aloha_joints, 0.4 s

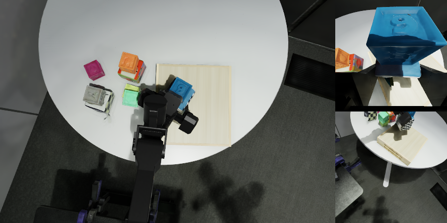R joints 12 118 83 -11 17 17, 538 62 167, 70 -15 -70, -21 -98 1, 67. Camera 416 48 942, 10 3 -99, 32 -95 0
[0.208, 2.066, 1.448, -0.197, 0.299, 0.295, 0.78]

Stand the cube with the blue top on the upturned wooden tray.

[0.119, 2.317, 1.727, -0.219, 0.289, 0.289, 0.59]
